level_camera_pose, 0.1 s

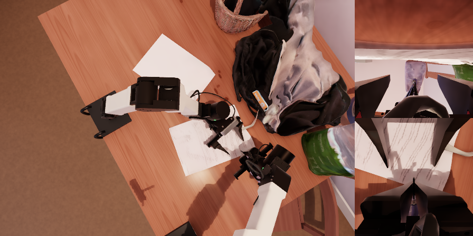R 256 851 -24, -14 95 30, 76 -9 64, 2. L 229 880 7, 62 32 -71, 75 2 66, 78. Camera 913, 0 99 13, 100 0 0
R564713244486595530576491564002 L557720252562532429575502566078

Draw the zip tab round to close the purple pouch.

R564712244477592532582500558000 L563721247562532429575502566078
